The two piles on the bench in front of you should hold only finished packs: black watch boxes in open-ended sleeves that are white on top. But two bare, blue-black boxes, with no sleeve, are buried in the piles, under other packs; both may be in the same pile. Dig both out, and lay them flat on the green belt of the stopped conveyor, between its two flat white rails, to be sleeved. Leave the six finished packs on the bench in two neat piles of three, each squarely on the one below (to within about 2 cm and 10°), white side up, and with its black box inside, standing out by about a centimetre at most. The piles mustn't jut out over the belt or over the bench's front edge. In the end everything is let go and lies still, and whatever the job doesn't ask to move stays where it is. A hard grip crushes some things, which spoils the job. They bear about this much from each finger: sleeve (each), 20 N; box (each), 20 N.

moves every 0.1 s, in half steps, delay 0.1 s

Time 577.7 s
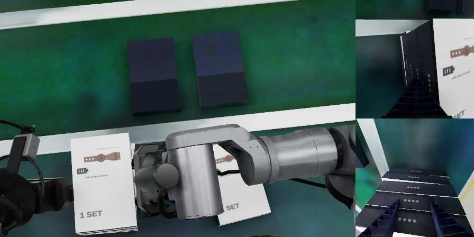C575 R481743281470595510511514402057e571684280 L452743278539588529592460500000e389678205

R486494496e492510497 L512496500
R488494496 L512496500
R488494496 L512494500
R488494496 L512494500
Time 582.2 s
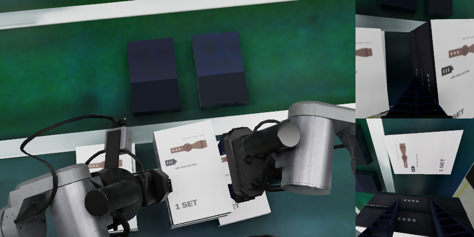C575 R523739286471595507520513403057e610676265 L494738281535588531592461509000e412697240

R528520500 L554520501
R528522500498498504500 L552520501
R538526505499496504500 L564526506500498498500e545514526
R528520500e522504469 L554520503e535506523
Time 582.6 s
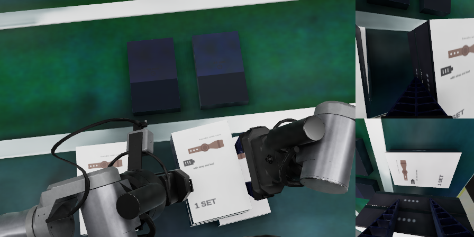C575 R532744287471595507522514404057e616674258 L504744281534588532591461510000e420702243

R528522502499498506500e520506470 L552520505
R538528505499496506500 L562528506502498496500
R529524498 L554520503
R514526498 L540524503
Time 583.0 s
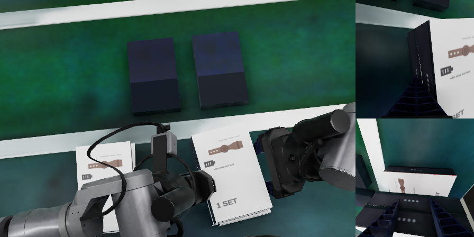C575 R541750288470595506524514404057e621674252 L513750282534588533591461512000e429705246

R512538502499498504500 L538536505
R506538497 L530534500
R495528495 L518526498501500496500
R488516496 L514516502
